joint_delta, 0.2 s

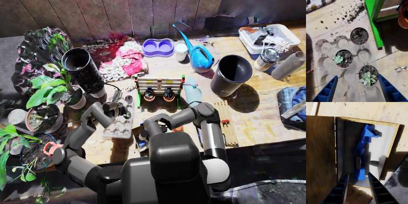R joints -82 -27 67 -120 -72 92 86, 225 68 83, 7 16 -99, -91 -39 -13, 35. L joints -40 60 -15 -125 62 91 57, 421 211 148, 48 -16 -87, -32 -95 0, 68. Camera 19 30 1137, 39 -2 -92, -9 -100 -2

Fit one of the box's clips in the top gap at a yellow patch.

R492514528511509494516499 L500500500500500500500501
